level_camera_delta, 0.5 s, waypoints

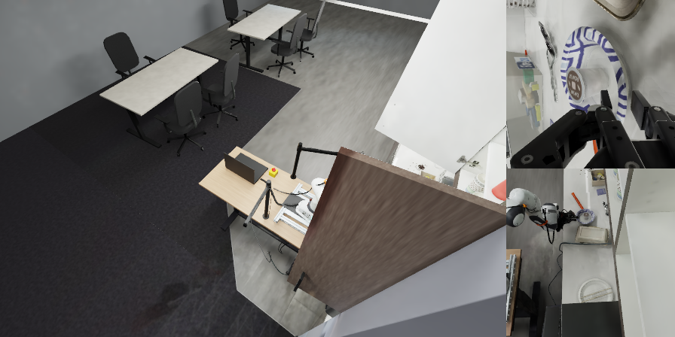R 1229 1836 1095, 80 54 -27, -51 84 18, 27. Camera 1880, 0 78 62, 100 0 0

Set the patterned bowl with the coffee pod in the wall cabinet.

R519518501500498503488
